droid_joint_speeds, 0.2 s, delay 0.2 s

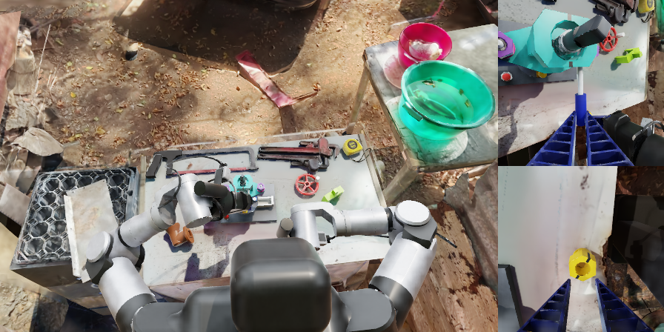R joints -67 -56 74 -129 -67 80 86, 237 -113 76, 0 0 -100, -100 -6 0, 32. L joints -55 46 -31 -123 71 86 14, 357 14 232, 25 -49 -84, -1 -87 50, 13. Camera 18 17 1204, 44 -1 -90, -6 -100 -2

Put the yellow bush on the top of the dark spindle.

[0.00, 0.00, 0.00, 0.00, 0.00, 0.00, 0.00, 0.70, 0.03, 0.02, 0.00, -0.11, -0.01, 0.02, -0.07, 1.00]
